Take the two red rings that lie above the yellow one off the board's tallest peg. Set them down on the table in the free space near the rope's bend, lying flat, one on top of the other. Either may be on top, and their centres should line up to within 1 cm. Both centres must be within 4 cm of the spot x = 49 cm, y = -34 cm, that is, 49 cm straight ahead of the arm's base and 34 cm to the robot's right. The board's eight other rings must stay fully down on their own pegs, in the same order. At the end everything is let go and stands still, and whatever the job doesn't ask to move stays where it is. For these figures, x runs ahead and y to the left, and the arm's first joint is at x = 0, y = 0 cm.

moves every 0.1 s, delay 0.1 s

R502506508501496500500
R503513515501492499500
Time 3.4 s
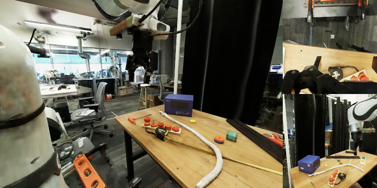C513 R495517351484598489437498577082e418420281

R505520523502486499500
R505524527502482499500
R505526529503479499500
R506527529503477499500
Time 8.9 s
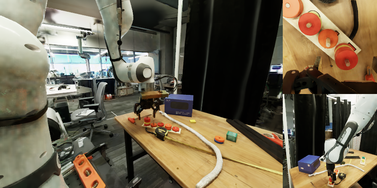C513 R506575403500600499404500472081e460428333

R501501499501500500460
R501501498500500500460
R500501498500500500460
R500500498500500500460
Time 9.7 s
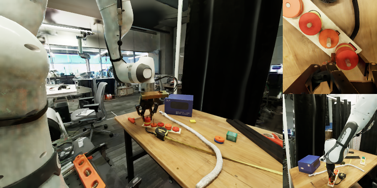C513 R506575403500600500404500472036e460429333

R495484492497499502490
R495476492498499502490
R496468494
R496464495
R495465495
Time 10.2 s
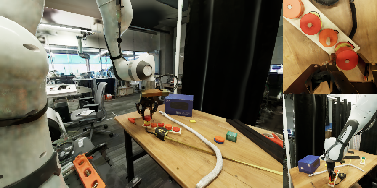C513 R506571402499600499404499472036e459427331

R495469495
R494478494
R494485494
R494491494
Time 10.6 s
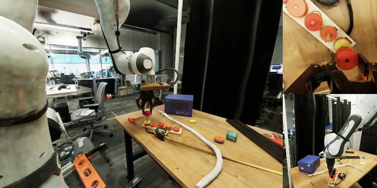C513 R507564402499600499404499472036e456425327

R494494494
R494494494
R495494494
R496494495
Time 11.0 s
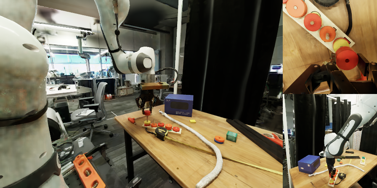C513 R506564402499600498404498472036e456424326

R497495496
R498496497
R499498499
hold
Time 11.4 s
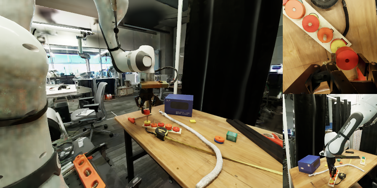C513 R505562400498600498404498471036e455424325

hold
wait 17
R509500493500501500490
R518500484500502500490
R527500473500503500490
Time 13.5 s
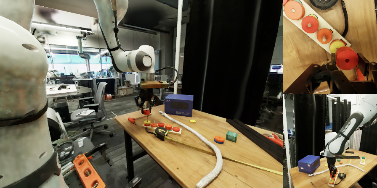C513 R506562400498600498404497472036e455423325

R532500466500504500490
R533500461500505499490
R532500459500505499490
R530499459500505499490
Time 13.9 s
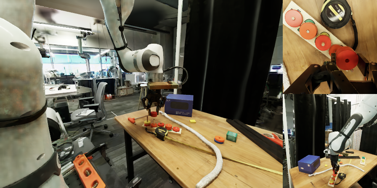C513 R516563391498600497403497476036e458423323

R529498459501505499490
R529497459501505499490
R528496459501506499490
R528496460501506498490
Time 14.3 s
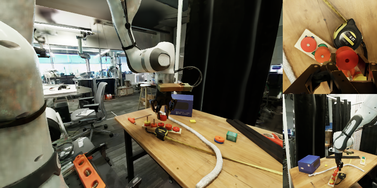C513 R526563380497600497402497481036e460423320

R528496460501506498490
R528496461501507498490
R528496461501507499490
R529496461501507499490
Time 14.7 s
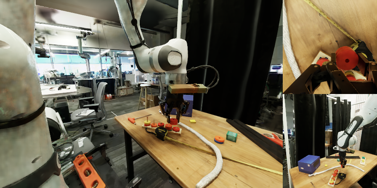C513 R536563368498600497401497488036e462423318

R530497462501507499490
R532497463501507498490
R534497465501507498490
R535498465501507499490
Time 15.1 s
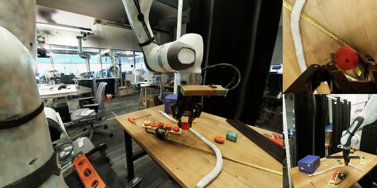C513 R544563357498600498400498495036e464424315

R536500465500507499490
R536501465500507499490
R536501465500507499490
R536501465500507500490
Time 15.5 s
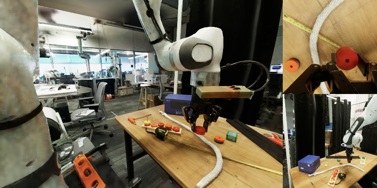C513 R554562346499600500400499502036e468424314

R536501465500507500490
R536501464499507501490
R535501464499506501490
R535501464499506501490
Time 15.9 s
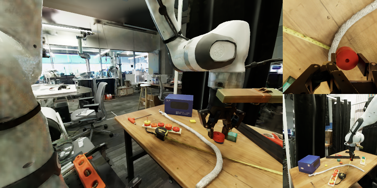C513 R564562335500600500400500510036e472427313

R535504464499506501490
R535508464499506501490
R535510465499506501490
R532519468499506501490
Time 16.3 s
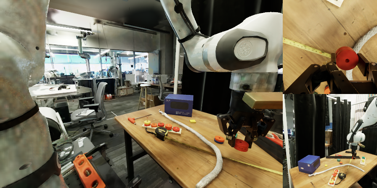C513 R574563324500600500401500516036e478430312

R530526470499505501490
R528531473499505501490
R522534481499504501490
R517535488499504500490
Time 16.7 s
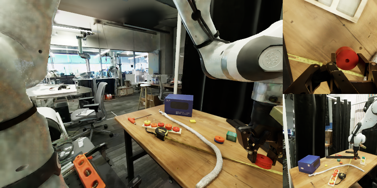C513 R581570315499600501402499522036e486435312

R513531495499503499490
R509527500500503499490
R507520501
R507514501
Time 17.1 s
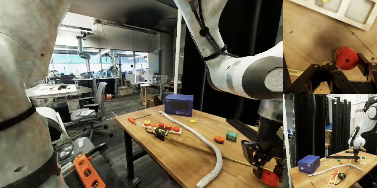C513 R583579313498600500403498525036e492441313

R506510500
R506507500
R505505500
R505504500
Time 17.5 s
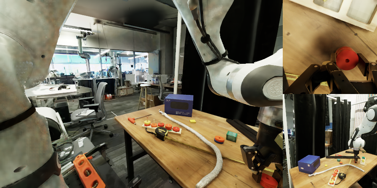C513 R584583313498600500403498526036e494443313

R505502499499500498520
R505501499499500498520
R505501499500500498520
R504500500500500498513
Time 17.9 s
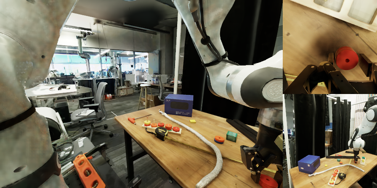C513 R584584313498600500403498526048e495443313

R504500500
R502500500
R501501500
hold
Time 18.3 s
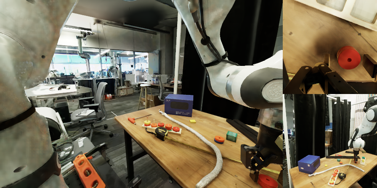C513 R585583313500600500403500526056e495443313

hold
hold
hold
hold
R499494500500500500526
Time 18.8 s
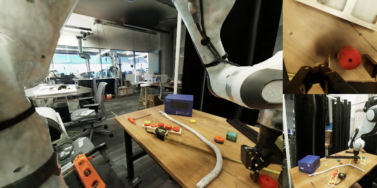C513 R585584313500600500403500526056e495443313

R499489500500500500526
R499475500500500500522
R499462500500500501513
R498445499
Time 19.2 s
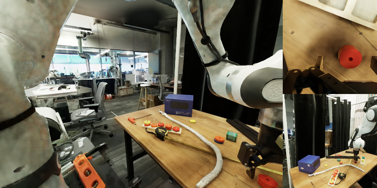C513 R586582313501600501403501526080e494442313

R495434498
R493434495
R491439495497500502500
R489459495496501502500
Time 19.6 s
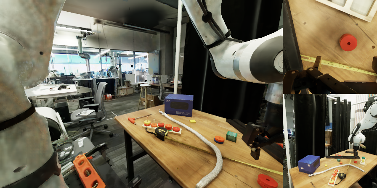C513 R588567314502600503403501525082e488437310

R489477496496501502500
R488491496496502503500
R488498495496502503500
R488498494496502503500
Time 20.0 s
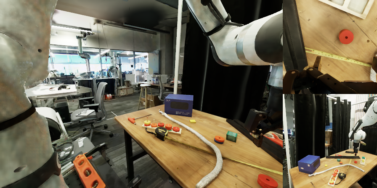C513 R588559314502600504403501525082e484433309

R489498494496502503500
R491497495496501502500
R493496498
R495496499
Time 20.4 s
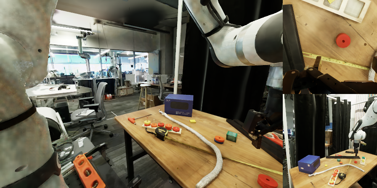C513 R586560313500600500403500526082e484433310

R497496500
R498497499
hold
hold
